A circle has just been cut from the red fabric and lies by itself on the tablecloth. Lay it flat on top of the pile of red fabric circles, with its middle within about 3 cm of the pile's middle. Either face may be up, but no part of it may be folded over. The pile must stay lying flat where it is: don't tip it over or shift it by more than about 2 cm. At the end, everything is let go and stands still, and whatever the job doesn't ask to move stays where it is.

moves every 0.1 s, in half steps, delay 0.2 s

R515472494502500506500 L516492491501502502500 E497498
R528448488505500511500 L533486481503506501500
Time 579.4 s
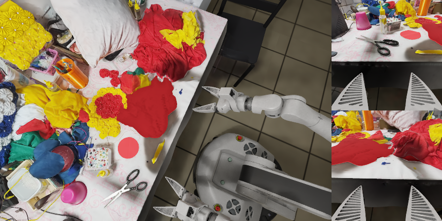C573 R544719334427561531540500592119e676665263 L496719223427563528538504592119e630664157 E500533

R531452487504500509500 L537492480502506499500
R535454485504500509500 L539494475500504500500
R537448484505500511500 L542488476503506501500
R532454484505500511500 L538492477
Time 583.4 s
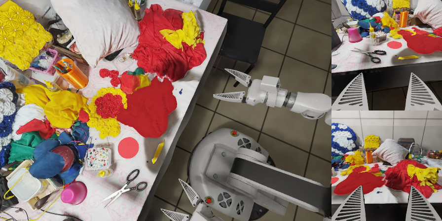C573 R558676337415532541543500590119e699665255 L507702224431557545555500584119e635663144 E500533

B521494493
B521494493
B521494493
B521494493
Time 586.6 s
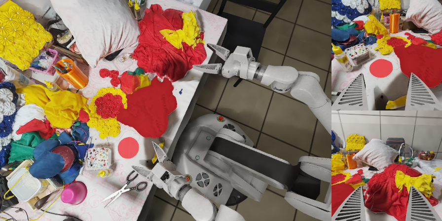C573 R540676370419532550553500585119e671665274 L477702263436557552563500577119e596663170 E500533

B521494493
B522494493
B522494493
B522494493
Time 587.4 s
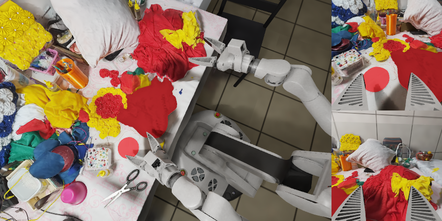C573 R536676379421532552555500584119e665665279 L470702274438557554565500576119e587663177 E500533

hold
hold
hold
L485514514500500500460
L473528525500502500460
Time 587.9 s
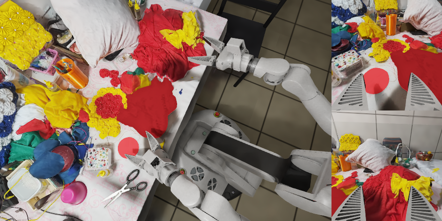C573 R536676379421532552555500584119e664665279 L470702274438557554565500576119e586663178 E500533

L475518524500502500460
L481514515498500501460
L487518516498500501465
L486520512501500502489
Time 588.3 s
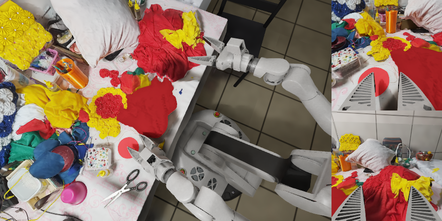C573 R536676379421532552555500584119e664665279 L467707277439558554566500575053e583663180 E500533

L487514509
L491512508
L494504506
L494504506
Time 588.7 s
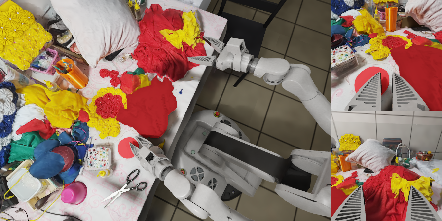C573 R536676379421532552555500584119e664665279 L465711279439558554566500575030e582664181 E500533

L494506506
L496508505
L495506503
L495508503498500501500
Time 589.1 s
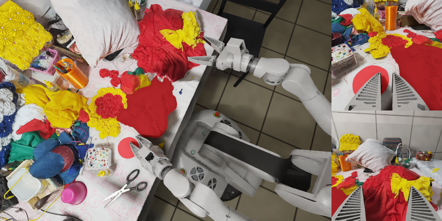C573 R536676379421532552555500584119e664665279 L465713279439558554566499575030e582664181 E500533

L497508502
L498506501
L500506500
L500506500
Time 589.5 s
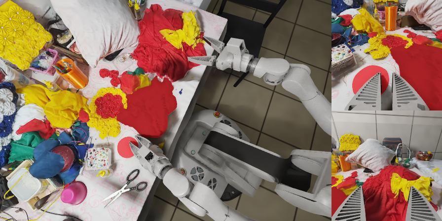C573 R536676379421532552555500584119e664665279 L464713280439557554566500575030e581664182 E500533

L500506500
L500506500
L500506500
L500506500
L500506500
L500506500
L500506500
L500506500
L500506500
L500506500
L500506500497500499470
L500506500497500499470
L503506501499500498490
L502504499500498500492
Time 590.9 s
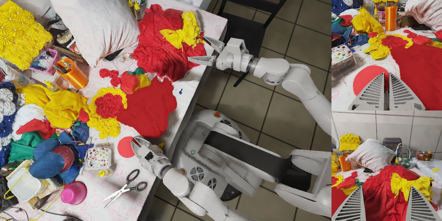C573 R536676379421532552555500584119e664665279 L464713280439557554566500575009e581664182 E500533

L502504499500498500492
L499502498500500500492
L498490497
L497480495
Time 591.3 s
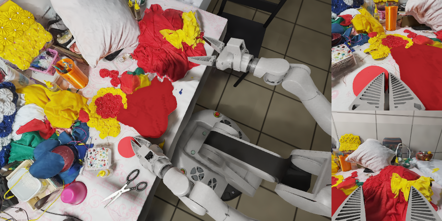C573 R536676379421532552555500584119e664665279 L464713280438557554566500575008e581664182 E500533

L492468491
L486458490502500503492
L483446489503500505492
L483440489505500504492
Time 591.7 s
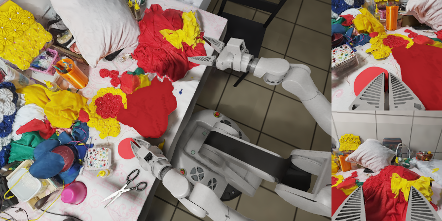C573 R536676379421532552555500584119e664665279 L464711278439558553566500575008e580663181 E500533

L482426495505502504492
L484414501506502506492
L485404514504500507492
L487402528504500507492
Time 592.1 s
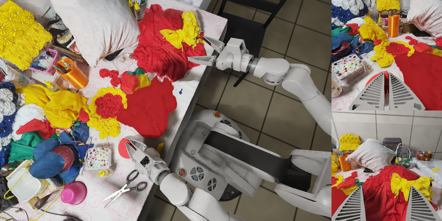C573 R536676379421532552555500584119e664665279 L461700276437556554566500575008e578663180 E500533

L490434521505502504492
L495470511
L499490503
L499492503
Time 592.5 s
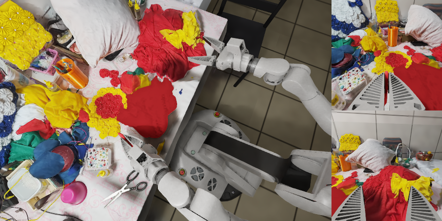C573 R536676379421532552555500584119e664665279 L459686279436553556566500575008e574662183 E500533

L499492503
L499492503
L499494503
L498496501
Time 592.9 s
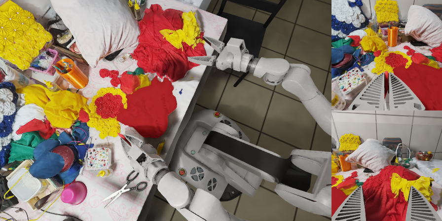C573 R536676379421532552555500584119e664665279 L459686279436553556566500575008e573662183 E500533

hold
hold
hold
hold
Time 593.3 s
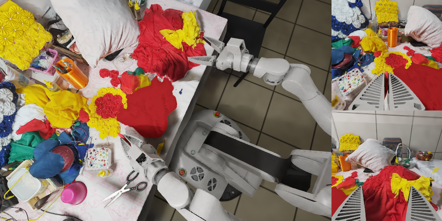C573 R536676379421532552555500584119e664665279 L459685279436553556566500575008e573662183 E500533

L482496524
L464492547
L456490557497500499492
L453488555
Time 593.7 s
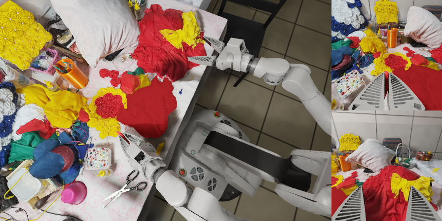C573 R536676379421532552555500584119e664665279 L457685282437552557567500575008e570662185 E500533

L452486558
L454488557497498499492
L455488559
L456488560499500498492
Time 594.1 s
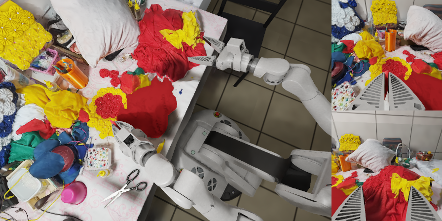C573 R536676379421532552555500584119e664665279 L448684294437554556567500574008e559660195 E500533

L459490561
L457488562
L459490565498500501492
L462490566
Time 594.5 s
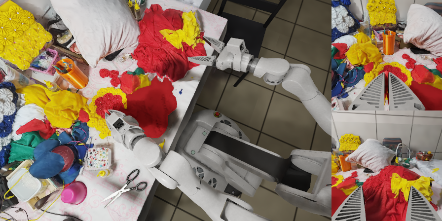C573 R536676379421532552555500584119e664665279 L441683306438556556567500574008e550655205 E500533

L466490568498500501492
L472494571
L475496571498500501492
L490504571497500499492
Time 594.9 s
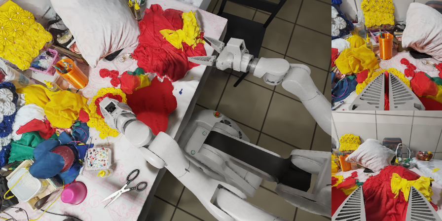C573 R536676379421532552555500584119e664665279 L435683317439557555567500574008e543650214 E500533

L504510572
L512512562
L525518553
L536526551
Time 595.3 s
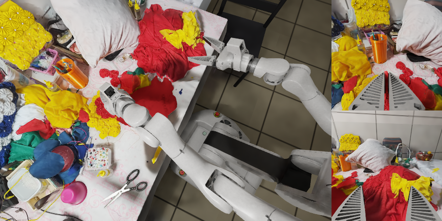C573 R536676379421532552555500584119e664665279 L433685332440558555567500574008e540644226 E500533

L535526542
L538532540
L542536542
L537532538
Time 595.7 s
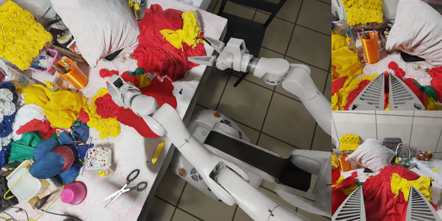C573 R536676379421532552555500584119e664665279 L439689341439557555567500574008e543644231 E500533

L536534536e509500513
L539538541e510498515
L528532527
L530532528
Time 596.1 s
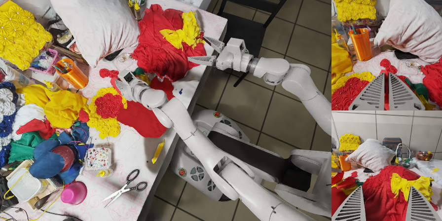C573 R536676379421532552555500584119e664665279 L446695350439557555567501574008e546645235 E500533

L534534533
L531530530
L523524523
L520522520e496492508
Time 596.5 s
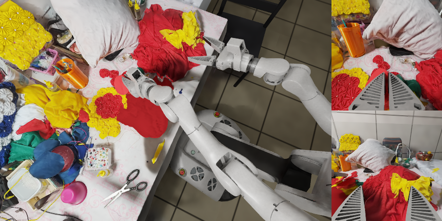C573 R536676379421532552555500584119e664665279 L452701355439558555567500574008e548645238 E500533

L519518521e492490505
L504512509
L503506508
L507504510
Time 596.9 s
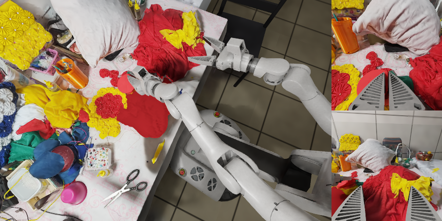C573 R536676379421532552555500584119e664665279 L456705360440558555567500574008e548644239 E500533

L509504511
L508504509
L507506510e488492500
L507506510e487490502
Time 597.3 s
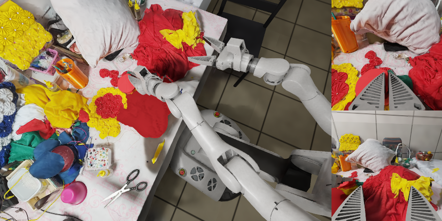C573 R536676379421532552555500584119e664665279 L457707361440558555567500574008e548643240 E500533

L496504501
hold
hold
hold
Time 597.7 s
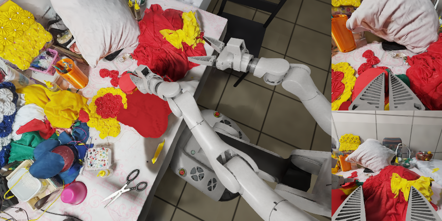C573 R536676379421532552555500584119e664665279 L459708362440558555567500574008e547642240 E500533

hold
hold
hold
hold
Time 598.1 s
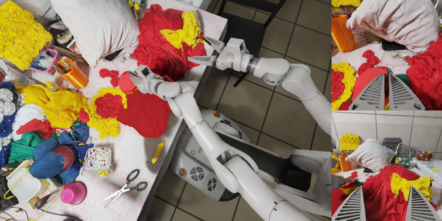C573 R536676379421532552555500584119e664665279 L459708363439558554567501574008e547642241 E500533

L500500500500500500514
L500500500499500498514
L500500500499500498512
hold
L501504497
L501504497
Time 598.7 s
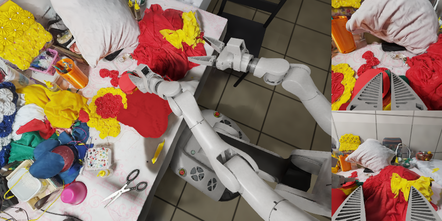C573 R536676379421532552555500584119e664665279 L459707363439558555567501574020e547642241 E500533

hold
L504482495500500500519
L507464493500500500519
L523446477500500500540
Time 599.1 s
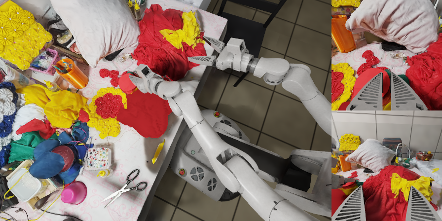C573 R536676379421532552555500584119e664665279 L459707363439558555567501574025e547642240 E500533

L538440460500500500540
L554434448500500500540
L561436440499500498540
L540466462499500498535e516524473
